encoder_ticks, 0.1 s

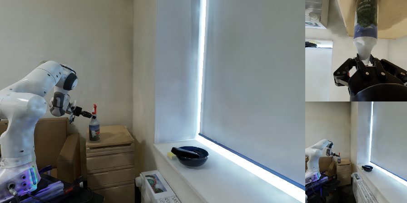R joints 14 55 33 -82 -100 97 125, 717 287 205, 68 -61 -40, 66 75 -1, 43. Camera -391 -813 538, 89 45 -13, 45 -89 1
2212,2675,2428,1111,912,3153,3472,43

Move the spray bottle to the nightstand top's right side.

2203,2651,2434,1098,921,3157,3463,3
